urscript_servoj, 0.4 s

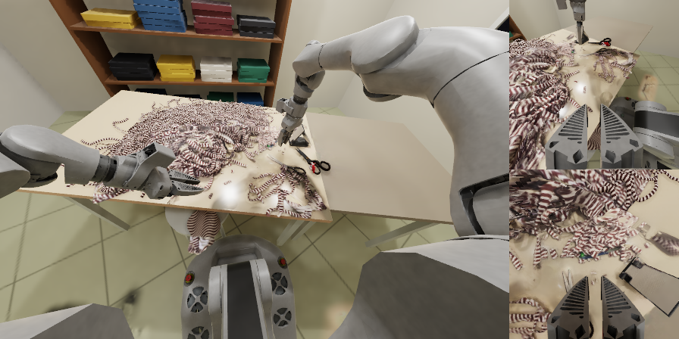R joints 51 -17 -143 -41 95 -57 39, 632 -276 61, 6 3 -100, 52 -85 0, 29. L joints 72 66 -20 -146 -42 60 -43, 359 123 125, 26 -59 -77, -91 -40 0, 29. Base. Head -10 51. Camera 47 13 592, 61 -16 -77, -15 -98 9
servoj([0.8902, -0.2908, -2.4976, -0.7193, 1.6510, -0.9995, 0.6842]) # right
rq_move(193) # right
servoj([1.2628, 1.1569, -0.3494, -2.5539, -0.7265, 1.0440, -0.7445]) # left
rq_move(192) # left
set_base([0.000, 0.000, 0.0000])
set_head([-0.1800, 0.8968])

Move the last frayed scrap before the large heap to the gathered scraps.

servoj([0.8905, -0.2894, -2.4939, -0.7149, 1.6511, -0.9980, 0.6879]) # right
rq_move(189) # right
rq_move(191) # left
set_base([0.000, 0.000, 0.0004])
